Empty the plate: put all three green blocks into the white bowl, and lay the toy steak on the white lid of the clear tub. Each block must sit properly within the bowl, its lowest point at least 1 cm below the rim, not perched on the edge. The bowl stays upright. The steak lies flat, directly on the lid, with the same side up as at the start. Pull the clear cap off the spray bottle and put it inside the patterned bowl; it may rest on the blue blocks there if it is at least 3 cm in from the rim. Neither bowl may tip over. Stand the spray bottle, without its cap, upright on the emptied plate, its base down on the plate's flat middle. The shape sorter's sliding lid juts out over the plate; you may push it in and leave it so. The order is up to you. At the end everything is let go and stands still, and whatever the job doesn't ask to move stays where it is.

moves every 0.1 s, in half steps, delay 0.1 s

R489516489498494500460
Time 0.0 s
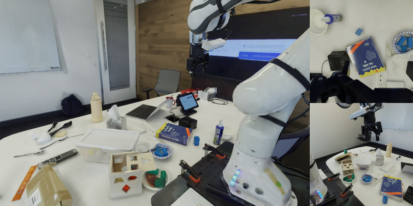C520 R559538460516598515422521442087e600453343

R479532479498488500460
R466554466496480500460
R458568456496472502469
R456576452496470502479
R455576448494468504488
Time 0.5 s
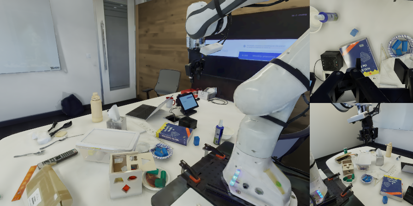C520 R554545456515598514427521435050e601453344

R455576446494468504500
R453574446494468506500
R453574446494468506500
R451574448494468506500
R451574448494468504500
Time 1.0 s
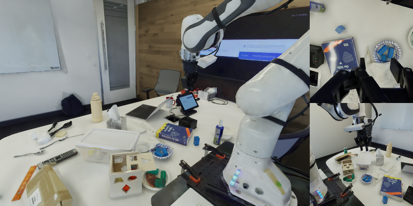C520 R546558447512598513440517422043e602452345

R451574448494468504500
R451574448494468504500
R451576448494468504500
R453576448494468504500
R453576448492468504500
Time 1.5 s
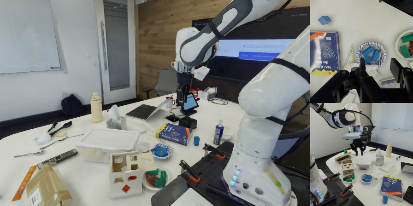C520 R537571438509599512455514412043e600451350

R453574448492468504500
R453574448492468504500
R453574448492470504500
R453576448492470504500
R453576450492470502500
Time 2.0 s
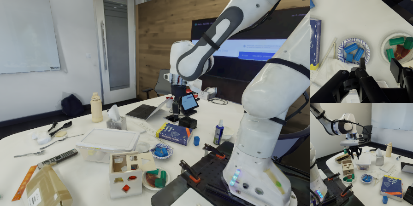C520 R529585429505599509472510405043e594450358

R453578450492468502500
R454578452492468502500
R456580452492468502500
R458582454494470502500
R460584456494470502500
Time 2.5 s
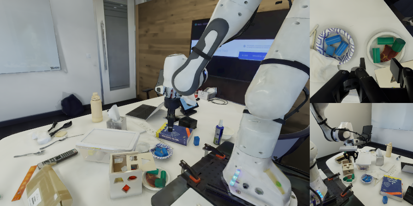C520 R520600419503600506492506400043e581450368

R460586460492470502500
R462586464492470502500
R471564477494478502500
R473558483496480502500
R475552487496482502500
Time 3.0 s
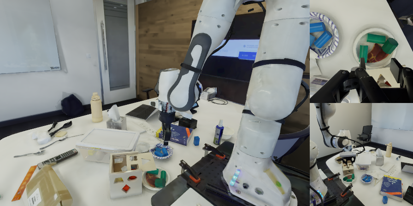C520 R515612413501600503506503400043e567452377

R475548487496482502500
R479542489498484502500
R482536493498486502500
R486530497498488502500
R488524497498490500500
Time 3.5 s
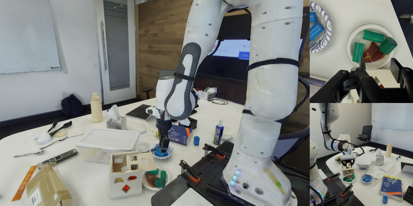C520 R512620410501600501515501401043e557456382

R488522499498492502500
R490520500498492502500
R490520500498492502500
R492518500500494502500
R494512504
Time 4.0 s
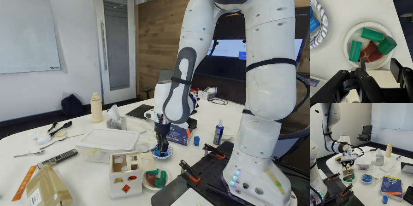C520 R511624408501600500520500402043e553459384

R496506504
R496502504
R496500504
R498498504
hold
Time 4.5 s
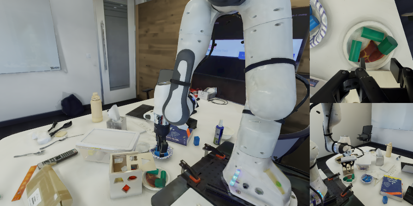C520 R510625409500600500520500402043e552460385

hold
hold
hold
hold
hold
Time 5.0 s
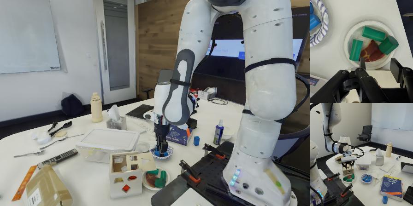C520 R510625409500600500522500402043e552460385

hold
hold
R498522496
R496544494
R486564491
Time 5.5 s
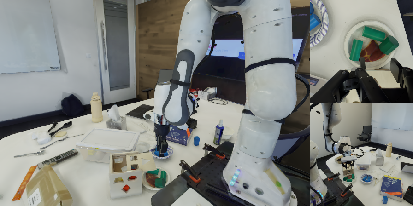C520 R510626409499600501522501402043e549461386

R473576489
R449562489
R433542487
R439524491
R441510491
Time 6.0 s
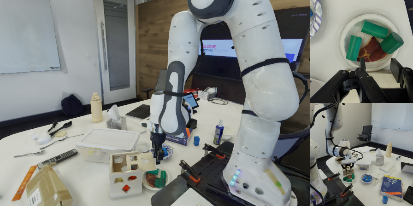C520 R503635407499600501524501403043e540468388

R449504491
R453502488498504496500
R459502488496504496500
R465502488496506496500
R469504488496506496500
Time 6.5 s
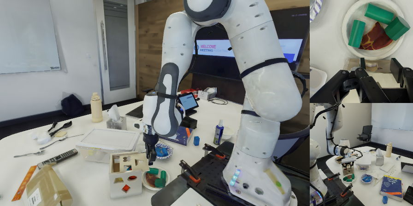C520 R496635406498600501524502403043e537470387

R473504487496506496500
R473504487496506494500
R473502485496506494500
R473502485498506494500
R479502485498506496500
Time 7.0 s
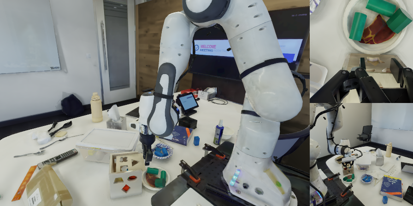C520 R492635406498600501524502403043e536470387

R487502487498506496500
R496502490496506494500
R498502492496506494500
R498502494496506494500
R498502494498504496500
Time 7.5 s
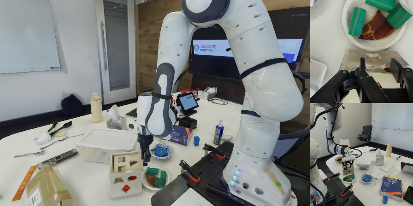C520 R491635405498600501523501403043e535471386

R498502494
R500502494
R500502494
hold
hold
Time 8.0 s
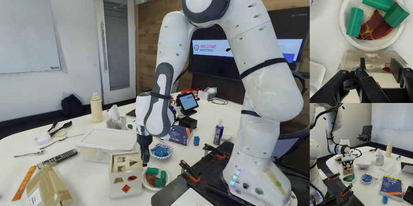C520 R490635404500600500522500402043e535471386

hold
hold
R520500509
R539502514
R554512529500508500500
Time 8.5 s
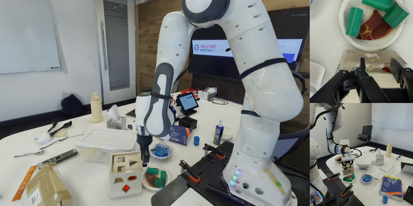C520 R491636404500600500522500402043e535471387

R560520539500514500500
R546518536500512502500
R530524537502514504500
R518526533502514506500
R510528532502516506500
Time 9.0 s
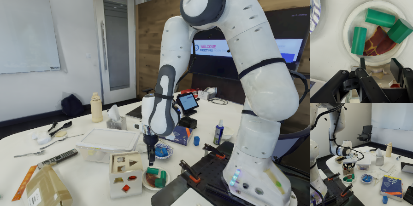C520 R499639410502600499514498401043e536472391

R506526532502516504500
R501524530502514504500
R497520526504512506500
R497518524504512506500
R499518522504512506500
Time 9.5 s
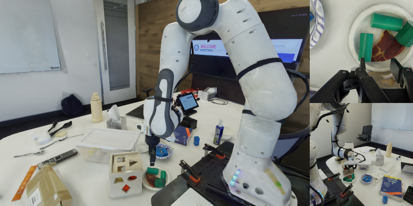C520 R500643414502600498507498400043e534476395

R499516524504512504500
R501514524504510504500
R499510522504508504500
R501508516502506504500
R501504514502506504500
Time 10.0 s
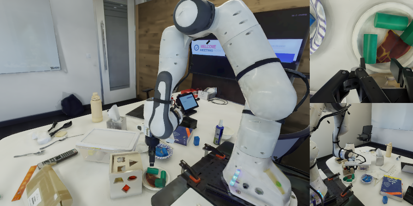C520 R500645416502600499502499400043e533478397

R501502512502504504500
R500502508502504504500
R500502506
R500502504
hold
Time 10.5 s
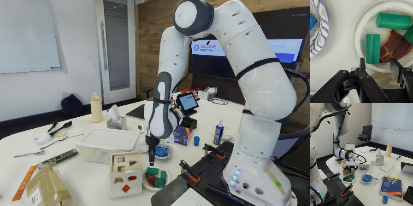C520 R500645417501600499500499400043e533478397

hold
hold
R502498498
R502496498
R502496498
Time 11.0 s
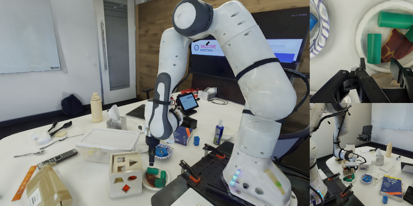C520 R500646417500600500500500400043e533479398

R502496498
R502496500
R502496500
R500496500
R500496500
R500496500
R500496500
R500496500
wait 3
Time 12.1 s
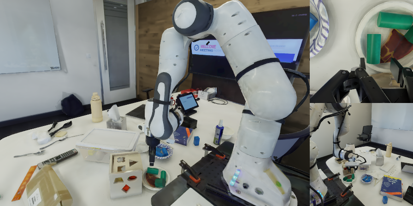C520 R500646417500600500500500400043e533479398

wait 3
R506518500
R510536498500498500500
R512552499
R510562500
R506564504
